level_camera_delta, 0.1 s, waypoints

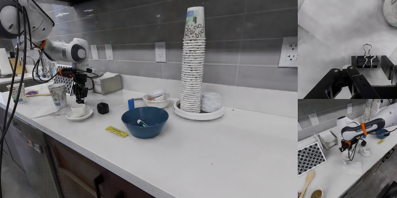R -420 319 913, -14 98 -15, -74 0 67, 44. Camera 334, -2 34 94, 100 5 0

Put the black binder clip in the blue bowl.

R500499498500499500456
